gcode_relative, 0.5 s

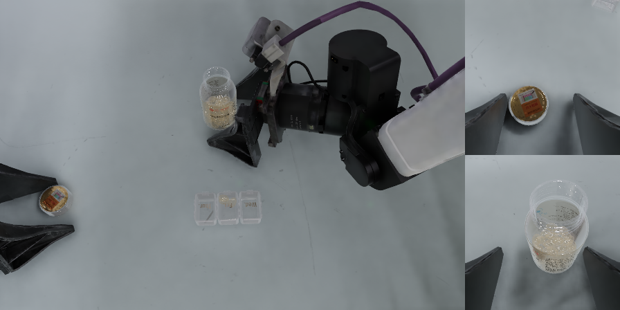R 397 -10 29, 37 91 -20, 92 -38 -3, 85. L 280 218 19, 42 -87 -25, -90 -44 3, 70. Camera 96 -14 459, 48 0 -88, -6 -100 -3

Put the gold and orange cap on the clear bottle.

T1 G91 G1 X1.4 Y3.6 Z-1.9 A0.0 B0.0 C0.1 S74.4
T2 G91 G1 X-0.4 Y0.9 Z0.1 A-0.3 B-0.2 C-0.1 S53.4
